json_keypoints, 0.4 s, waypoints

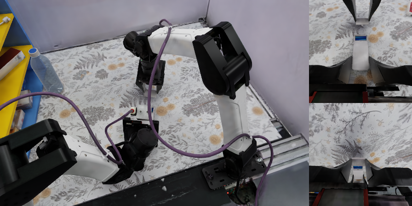R 367 -143 49, 23 -13 -96, -44 -90 2, 46. L 227 -72 24, 85 -38 -35, -41 -91 1, 54. Camera -137 3 702, 55 -17 -82, -31 -95 0
{"right": {"points": [339.1, -126.7, 164.3, 380.9, -113.0, 47.9, 352.2, -172.2, 49.3]}, "left": {"points": [124.9, -25.5, 66.4, 212.0, -105.6, 24.0, 242.4, -37.7, 23.6]}}

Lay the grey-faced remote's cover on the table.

{"right": {"points": [354.2, -133.2, 165.8, 400.7, -122.8, 51.8, 376.2, -175.7, 51.9]}, "left": {"points": [125.2, -24.9, 65.9, 214.0, -98.1, 20.6, 238.8, -43.9, 21.0]}}
